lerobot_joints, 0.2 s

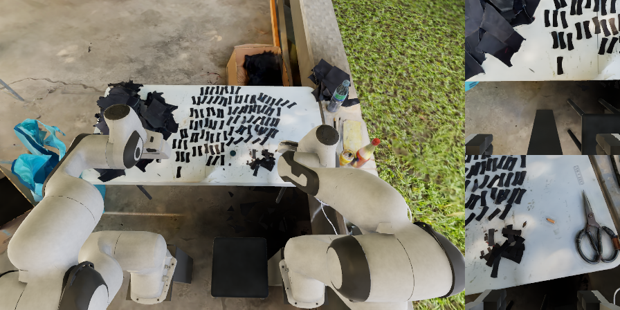R joints 2 -24 2 -166 6 157 54, 384 -285 239, 25 5 -97, -19 -98 -10, 55. L joints 0 -38 -1 -159 1 120 44, 325 305 306, -2 1 -100, 0 -100 -1, 78. Camera -100 -32 1159, 47 2 -89, 2 -100 -1
{"right_j1.pos": 1.8, "right_j2.pos": -24.5, "right_j3.pos": 1.7, "right_j4.pos": -166.3, "right_j5.pos": 6.4, "right_j6.pos": 156.7, "right_j7.pos": 54.2, "right_grip.pos": 71, "left_j1.pos": 0.1, "left_j2.pos": -37.8, "left_j3.pos": -0.7, "left_j4.pos": -159.5, "left_j5.pos": 0.7, "left_j6.pos": 120.3, "left_j7.pos": 44.4, "left_grip.pos": 100}

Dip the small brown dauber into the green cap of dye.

{"right_j1.pos": 6.1, "right_j2.pos": 0.0, "right_j3.pos": 3.5, "right_j4.pos": -161.7, "right_j5.pos": 17.8, "right_j6.pos": 183.3, "right_j7.pos": 56.6, "right_grip.pos": 56, "left_j1.pos": 0.1, "left_j2.pos": -37.8, "left_j3.pos": -0.7, "left_j4.pos": -159.5, "left_j5.pos": 0.7, "left_j6.pos": 120.3, "left_j7.pos": 44.4, "left_grip.pos": 100}
